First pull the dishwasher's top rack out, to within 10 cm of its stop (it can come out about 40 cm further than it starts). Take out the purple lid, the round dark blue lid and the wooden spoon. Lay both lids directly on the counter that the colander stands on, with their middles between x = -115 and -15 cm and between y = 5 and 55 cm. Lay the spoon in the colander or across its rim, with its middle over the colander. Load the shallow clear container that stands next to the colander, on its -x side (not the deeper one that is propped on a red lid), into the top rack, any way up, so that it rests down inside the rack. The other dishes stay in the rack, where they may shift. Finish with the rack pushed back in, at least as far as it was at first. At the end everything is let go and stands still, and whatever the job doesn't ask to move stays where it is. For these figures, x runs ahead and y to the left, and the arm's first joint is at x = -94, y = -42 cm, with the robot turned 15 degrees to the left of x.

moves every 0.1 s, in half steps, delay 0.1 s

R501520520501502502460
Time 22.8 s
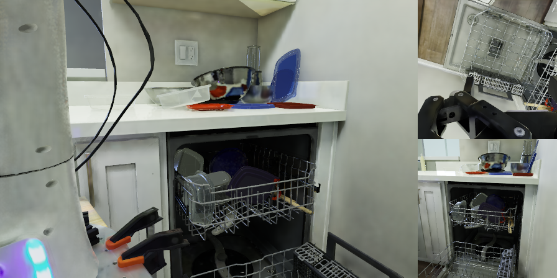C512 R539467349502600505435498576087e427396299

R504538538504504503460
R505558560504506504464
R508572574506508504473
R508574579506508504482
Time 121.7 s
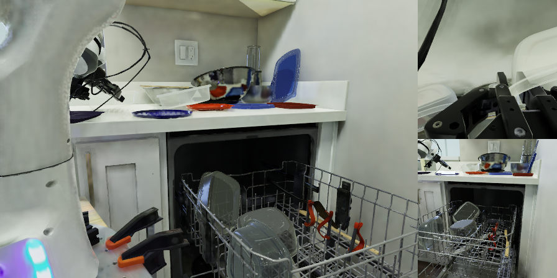C512 R414512506538560571420483557016e419415366

R524366432495504507483
R536368419490506512484
R546394412487510513484
R553406409486510516490
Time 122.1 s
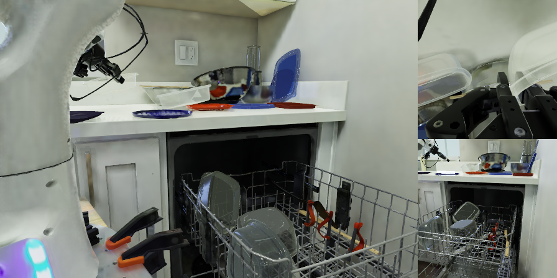C512 R419496500538561569421482559016e427405357

R555414405485510519490
R541432421488508517490
R548438422487508518490
R554440421486510521490
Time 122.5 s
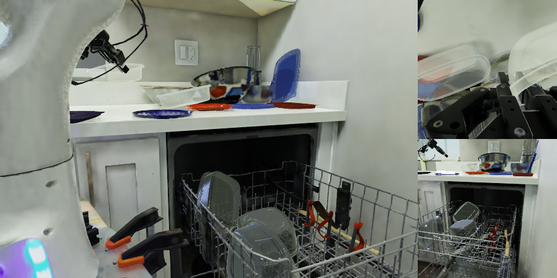C512 R425489491538567564425481564016e435399348

R563438417484510521490
R550442430489508519490
R550440426489508519490
R554442421488508521490
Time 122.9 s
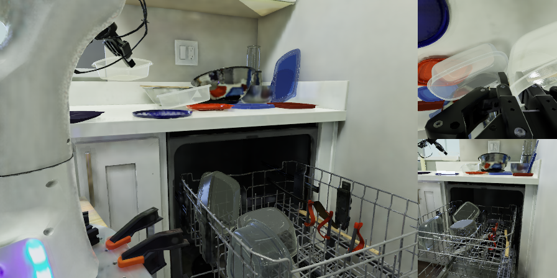C512 R434484483536573558430480568016e443395341

R561440416485508523490
R550446430487506520490
R551446427490506521490
R554448426488508521490
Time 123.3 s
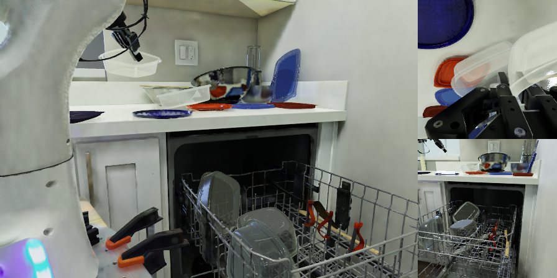C512 R442480475534578552435480573016e450393333

R563450419488508524490
R549452433490506521490
R553454431490504521490e553498422
R556458429489506523490
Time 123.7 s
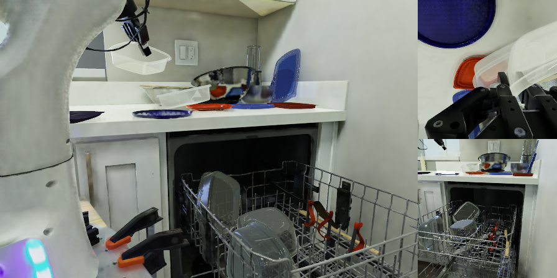C512 R451477468531583546440480577016e456392326

R565458425488508524490
R549460437492504520490
R549462437492504520490
R553466436491504522490
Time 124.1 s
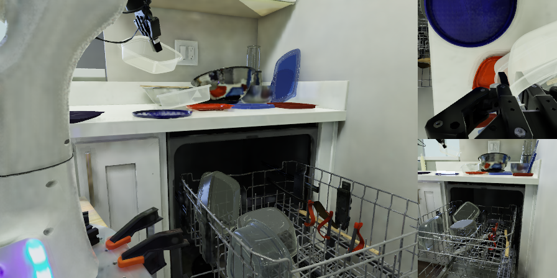C512 R461476460527588539445481581016e461392320

R564468432489506523490
R550468444493504521490
R553472444495504521490
R556476443494504523490
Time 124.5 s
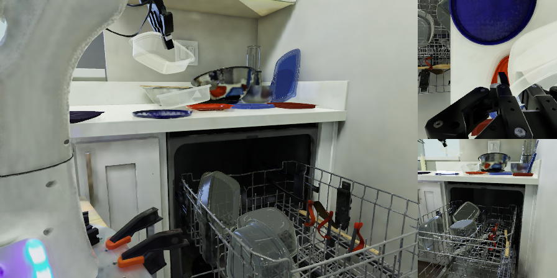C512 R471475454523591533450482585016e466393315

R565480438492506524490
R551478450495504521490
R552478452495504521490
R552482452496504522490
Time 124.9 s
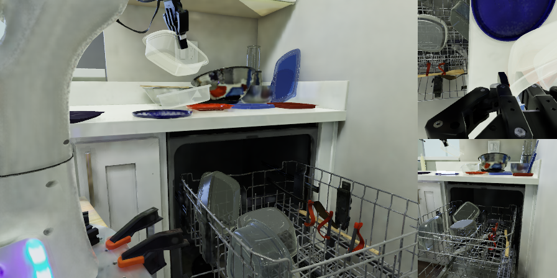C512 R482476447519594527455483588016e469394311

R564486450494504523490
R551482459496502520490e510506466
R554480460496504520490e507506470
R556480461495504521490
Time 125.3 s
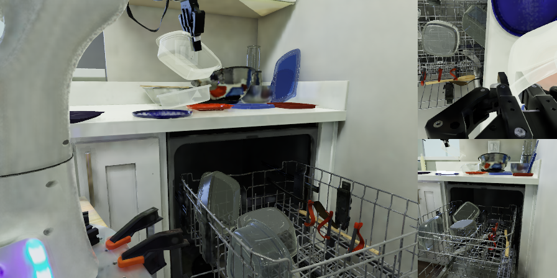C512 R491478442514596523459485590016e471395309

R567482460496506522490
R555478470498504519490
R557480471498504519490
R558482469496504520490
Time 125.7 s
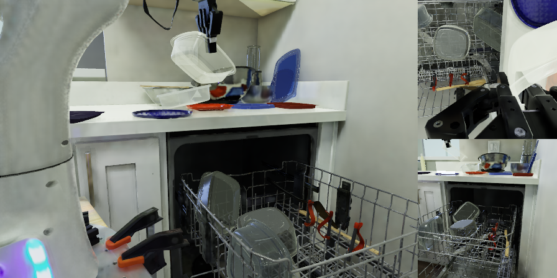C512 R501480436509598518464486592016e472395308

R570484465495506521490
R555480475496504518490
R558482478496504518490
R560484477496504518490
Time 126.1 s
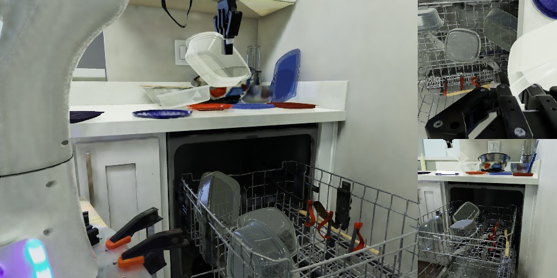C512 R512482429503599513469488594016e474396308

R571486476494506519490
R555484484496504515490e488494533
R557484485496504515490e485492541
R561486483495504516490
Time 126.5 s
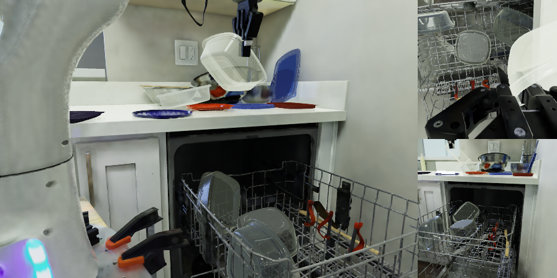C512 R522484424497600509473490596016e473395312

R573490477493506517490
R560486486496504513490
R558490487496504513490
R558494487496504513490
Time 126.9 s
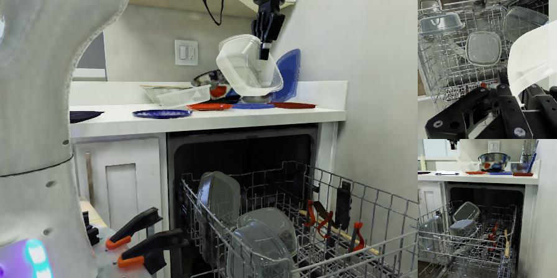C512 R532487419491599505477493597016e471395319

R561496483496504513490
R558492491496502506490
R546486502e414522646
R547506499491500500490
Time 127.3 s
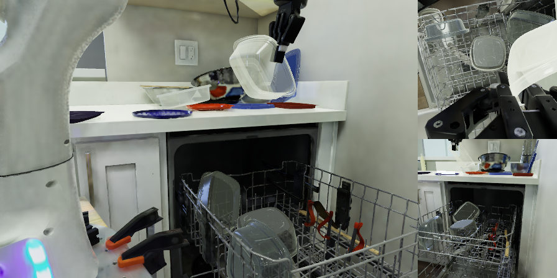C512 R539488414483598505482492598016e463395335

R553520489492500506490
R567532478493502513490
R557524485496502511490
R556528487499502512490
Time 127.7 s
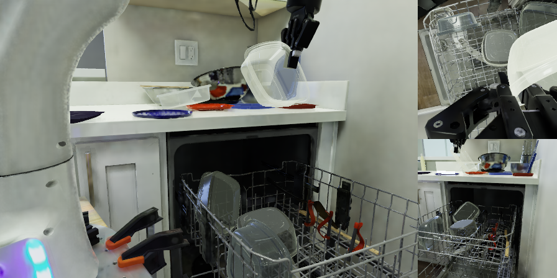C512 R547493410482598498484499599016e458400352

R553530494500502513490
R555538495501502515490
R545528500502500513490
R545536500504500512490
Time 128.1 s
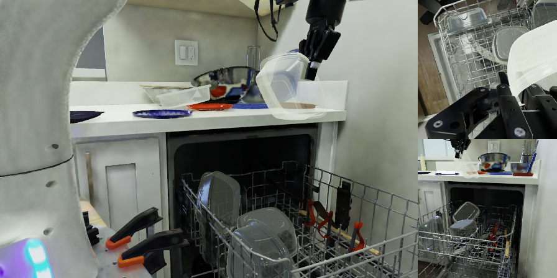C512 R557501403478597493488504599016e464407362

R543542501504500512490
R547548499504500513490
R538536504506500513490
R539540503506500513490
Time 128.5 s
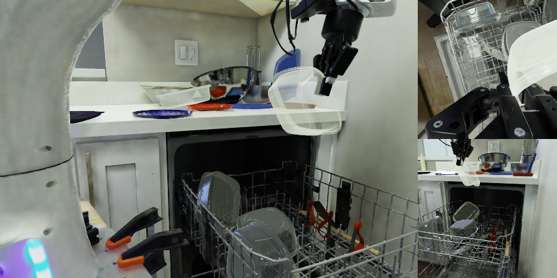C512 R563510398474596490490507599016e470414369

R539544503508500512490
R544552503508500512490e568546511
R535538507508500512490
R538542508508500512490
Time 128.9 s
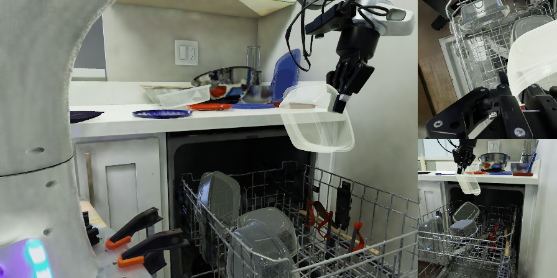C512 R568519394471595488492510599016e477420372

R539546507510502511490
R543554505510502511490
R535540512510500511490
R534546514512500510490
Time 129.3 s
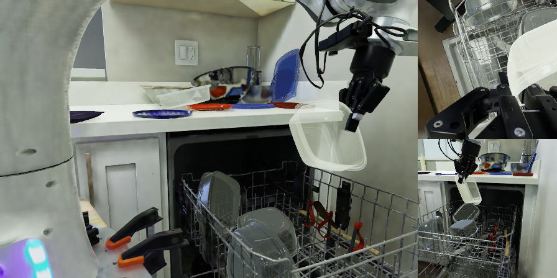C512 R574528389467593486494513599016e485427374

R534552519511500508490
R536562518511500508490
R529546521513498507490
R529552526514498506490
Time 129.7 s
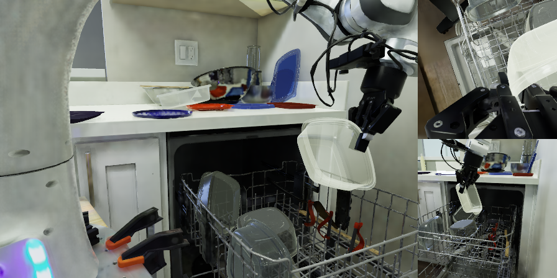C512 R577537387465592485494514599016e490434375

R527550531515498504490
R526548534515498504490
R528542533516498501490e537524484
R526532534516498501490e533516481
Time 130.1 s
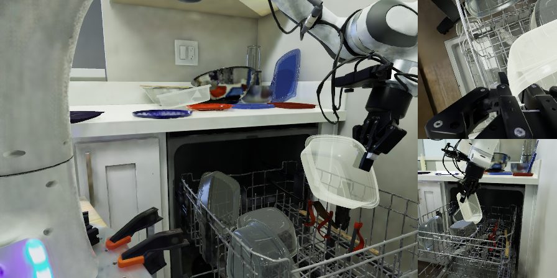C512 R580548385463592484494515599016e495441376

R524524535518498500490
R522512534515500499490
R519506533515498499490
R518504536515498499490
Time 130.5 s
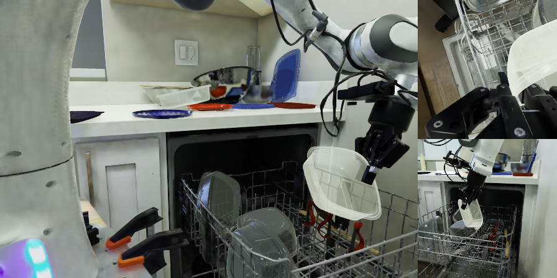C512 R581553385463592484494515599016e498444375

R516504537515500499490
R517506534515500499490
R517506534516500501490
R515502535516500501490
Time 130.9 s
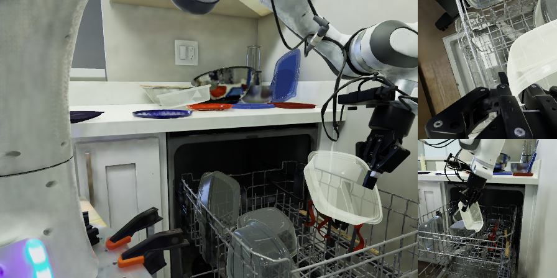C512 R582556385463592483493515599016e499446375

R514496538518500500490
R513490538518500500490
R513486538518500500490
R511486539518500500490
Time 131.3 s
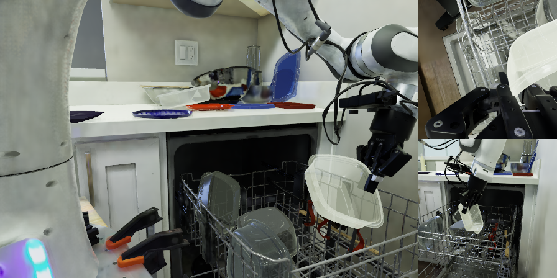C512 R583557384463591483493515599015e500447375

R511486539518500500490
R509486531515500499490
R505488520511500499490
R499490512507502501490
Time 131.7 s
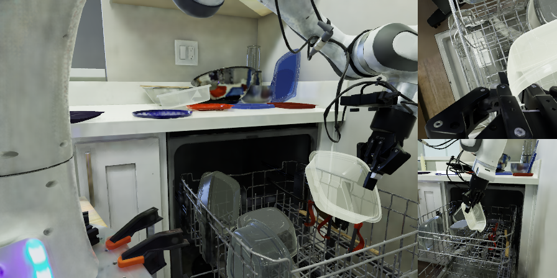C512 R585557388464593488493510599015e501447374

R495492507
R493494504
R494496501
R493498499
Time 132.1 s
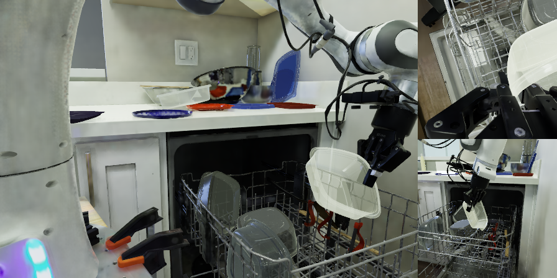C512 R585556390464593491493507600015e501446374

R494500496
R493502495
R496500496
R496500497
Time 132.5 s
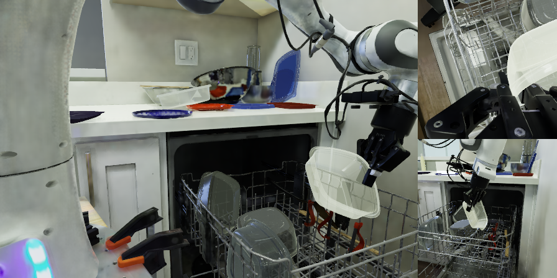C512 R584556389463593491494507600015e501446373

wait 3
R500526500498504505490
R500556500500510509490
R504584500499514512490
R514604497497516513490
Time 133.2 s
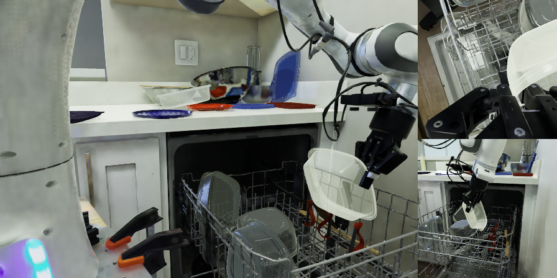C512 R582559390460592493497506600015e503448373

R521598496496514511490
R524600499496510509490
R526602503496506506490
R526604507496502504490
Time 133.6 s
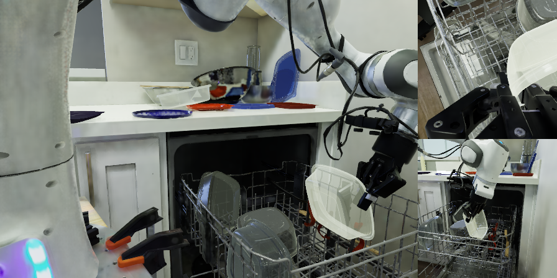C512 R584572389456590496503506600015e508458370

R524610508
R521602507
R521592505
R520580504
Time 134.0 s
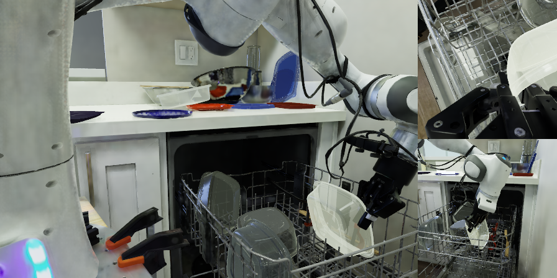C512 R586584390455589496503506600015e512468368

R518572504
R513554503
R508540503
R504528503499500503516
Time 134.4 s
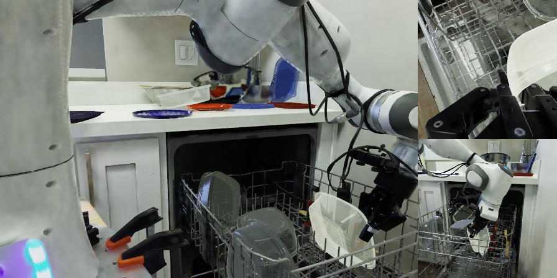C512 R587590390456589495503507600015e514475365

R504522503499500503516
R503522501498500501516
R499522498499500503509
R497522499
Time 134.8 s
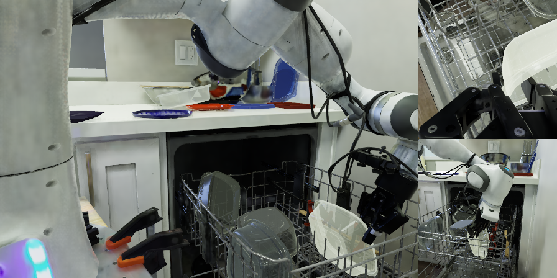C512 R588591390455589496504507600032e515477364

R501514502
R504506504
R505496506
R504492504
